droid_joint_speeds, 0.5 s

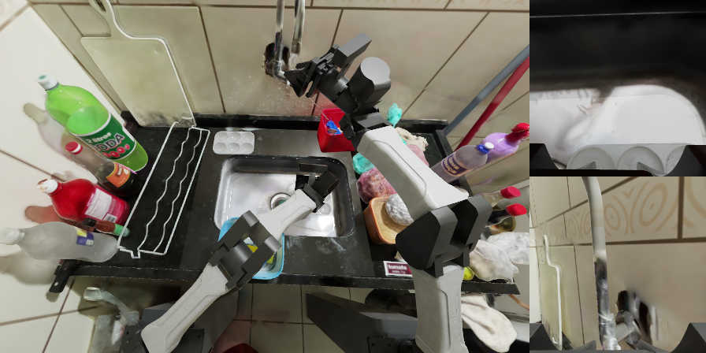R joints 18 144 134 21 -28 8, 647 -3 286, 68 72 17, 73 -68 -4, 46. L joints -46 161 128 -25 -23 -35, 453 -93 -110, 62 -6 -78, -8 -100 2, 46. Camera 159 57 625, 45 2 -89, 4 -100 0

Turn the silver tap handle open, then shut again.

[0.00, 0.00, 0.02, -0.02, -0.02, 0.00, 1.00, 0.00, -0.01, 0.01, -0.02, 0.00, 0.01, 1.00]
